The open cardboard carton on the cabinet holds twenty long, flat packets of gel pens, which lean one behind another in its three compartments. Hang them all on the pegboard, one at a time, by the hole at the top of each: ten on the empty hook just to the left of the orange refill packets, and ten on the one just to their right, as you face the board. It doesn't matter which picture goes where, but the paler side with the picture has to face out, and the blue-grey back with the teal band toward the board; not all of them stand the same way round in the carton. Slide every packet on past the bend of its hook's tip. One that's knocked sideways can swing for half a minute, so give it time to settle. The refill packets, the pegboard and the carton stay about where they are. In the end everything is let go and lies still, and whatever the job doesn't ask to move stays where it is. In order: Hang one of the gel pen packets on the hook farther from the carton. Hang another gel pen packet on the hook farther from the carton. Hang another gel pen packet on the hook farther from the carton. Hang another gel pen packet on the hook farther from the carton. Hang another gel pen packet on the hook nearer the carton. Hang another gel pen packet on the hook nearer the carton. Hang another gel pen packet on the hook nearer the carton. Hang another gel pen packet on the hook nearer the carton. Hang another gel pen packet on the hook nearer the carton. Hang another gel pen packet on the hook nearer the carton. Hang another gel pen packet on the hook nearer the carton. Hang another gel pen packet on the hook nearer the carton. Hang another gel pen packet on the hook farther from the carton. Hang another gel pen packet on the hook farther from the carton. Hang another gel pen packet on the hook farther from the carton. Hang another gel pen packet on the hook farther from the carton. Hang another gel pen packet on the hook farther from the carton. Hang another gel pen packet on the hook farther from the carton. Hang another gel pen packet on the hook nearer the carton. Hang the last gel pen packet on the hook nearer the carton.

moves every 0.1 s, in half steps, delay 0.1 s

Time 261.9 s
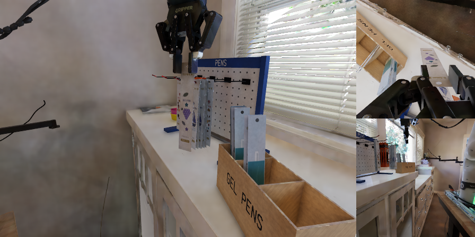C515 R501503353498600492424504565033e393439311

R456534556513544494490
R474530552512538495490
R487526550512534495490
R494524554512534495490
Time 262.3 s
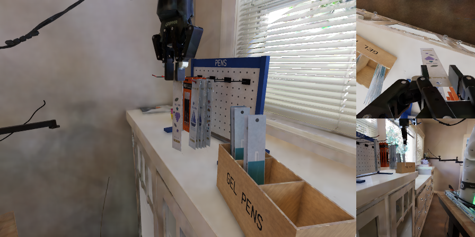C515 R498506360499600495438503578033e391439311

R495522544511526497490
R506520538510518499490
R512516530508512498490
R516514528508510498490
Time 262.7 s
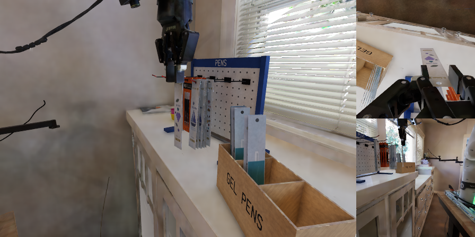C515 R498508364500600496445503583033e392439312

R518510529507510500490
R518506529507508500490
R518504529507508500490
R518504529507508500490
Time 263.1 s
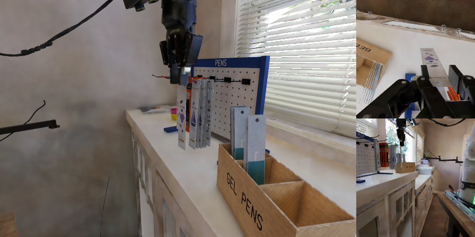C515 R501508366500600497446502584033e394439313

R514504527507508500490
R510504522505508499490
R507504520505506499490
R503504518505506499490
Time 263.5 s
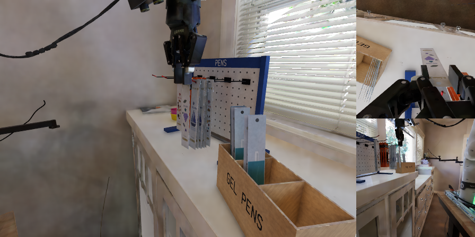C515 R503508367500600497446502584033e396439313

R503504515505506499490
R501504514505506499490
R501506514505506499490
R499506513504504500490
